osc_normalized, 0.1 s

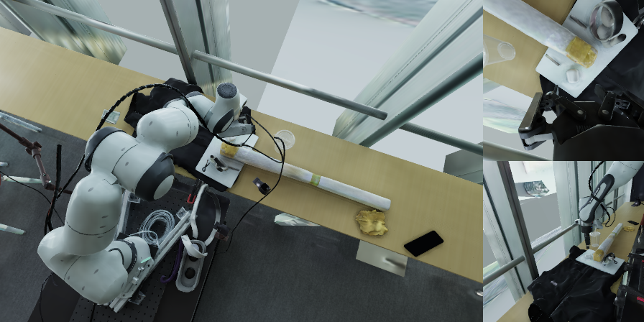R 649 -155 134, -1 0 -100, -51 86 1, 88. Camera 229 -366 1270, 25 9 -96, 36 -93 0

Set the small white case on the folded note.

[-0.008, 0.004, -0.061, -0.002, 0.002, 0.073, -0.43]
